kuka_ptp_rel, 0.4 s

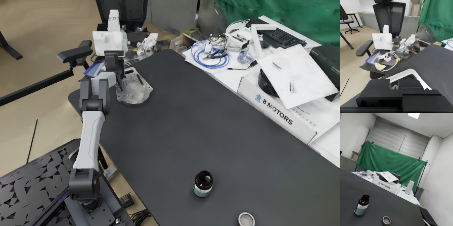R joints 53 167 135 5 0 0, 433 569 26, 54 71 -45, 80 -61 0, 0. Camera 28 -381 862, 40 51 -76, 79 -62 0

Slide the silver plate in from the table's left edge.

PTP_REL {A1 -0.03, A2 -0.05, A3 -0.05, A4 -0.03, A5 -0.02, A6 -0.01}
